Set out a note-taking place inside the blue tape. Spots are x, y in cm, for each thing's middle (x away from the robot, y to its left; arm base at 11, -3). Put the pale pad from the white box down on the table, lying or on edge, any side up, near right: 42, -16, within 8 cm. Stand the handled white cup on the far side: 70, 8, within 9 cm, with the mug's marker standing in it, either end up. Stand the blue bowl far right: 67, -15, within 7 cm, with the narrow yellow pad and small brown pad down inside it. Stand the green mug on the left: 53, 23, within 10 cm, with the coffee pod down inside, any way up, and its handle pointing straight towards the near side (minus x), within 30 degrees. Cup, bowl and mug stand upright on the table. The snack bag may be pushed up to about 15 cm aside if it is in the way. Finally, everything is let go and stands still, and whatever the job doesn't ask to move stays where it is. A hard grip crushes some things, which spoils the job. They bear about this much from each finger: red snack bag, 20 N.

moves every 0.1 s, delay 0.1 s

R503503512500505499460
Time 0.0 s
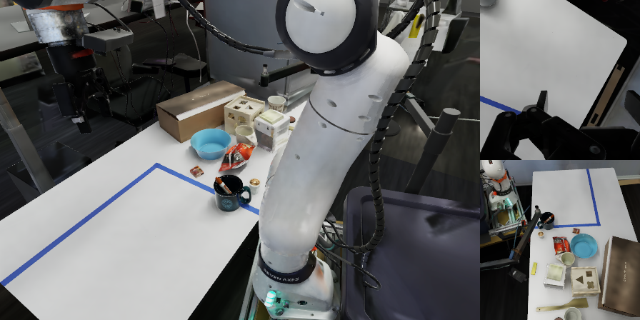C539 R424590379512598482495482402088e528523350

R506506524501511498460
R513513548501521497460
R518518568502529495460
R522523583502535494460
R524525588502538494470
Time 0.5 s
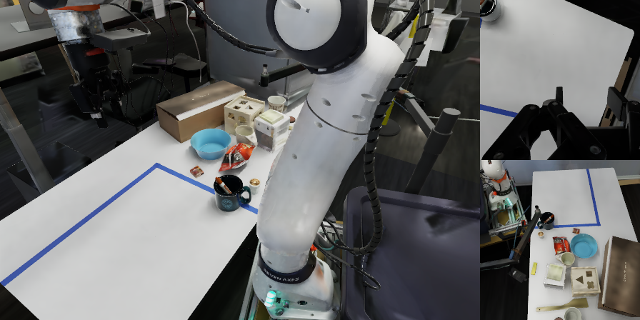C539 R430595398510597479466484407041e525524353

R524526589503540494480
R524525588503540494490
R524524587504540494500
R525524587504540493500
R526525587504541493500
